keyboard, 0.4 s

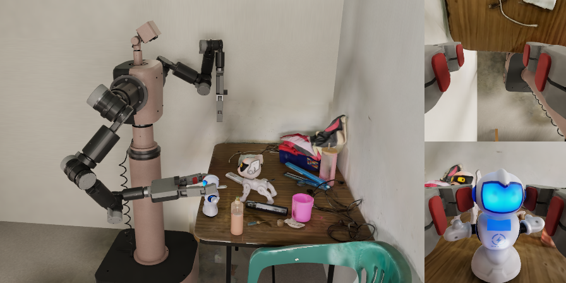R 5 733 1500, 99 -10 11, 11 -1 -99, 65. L 45 657 2205, 0 100 -2, -7 -2 -100, 105. Camera 875, 0 34 94, 100 0 0

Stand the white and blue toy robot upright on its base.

R> r1 z32
